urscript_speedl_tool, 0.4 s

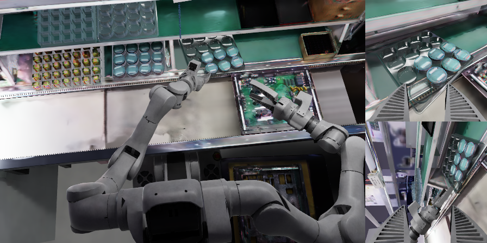R 262 1006 471, -73 20 65, 16 98 -12, 87. L 64 1163 637, 32 69 65, 90 -1 -43, 78. Camera 1252, -2 95 32, 100 2 0

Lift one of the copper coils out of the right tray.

speedl(in_tool([0.016, 0.001, -0.003, 0.10, -0.08, 0.24]), a=5) # right
rq_move(78) # right
speedl(in_tool([0.016, 0.039, 0.043, -0.05, -0.05, 0.05]), a=5) # left
rq_move(100) # left
